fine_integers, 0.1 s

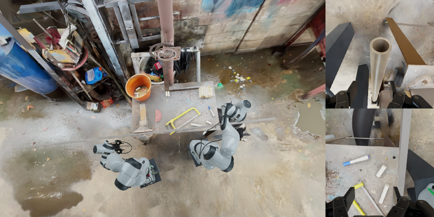R 211 -616 290, 7 19 -98, -97 25 -3, 70. L 289 429 133, -3 -45 -89, 97 -21 8, 60. Camera 4 -6 1889, 29 -5 -96, -34 -94 -6
21088,-61569,29042,-18175,23398,1520,6977,28918,42877,13337,21653,17163,-4358,5966

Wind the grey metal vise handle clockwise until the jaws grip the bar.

21089,-61555,29039,-18176,23394,1525,6966,30370,46050,13540,20680,16723,-5798,6044
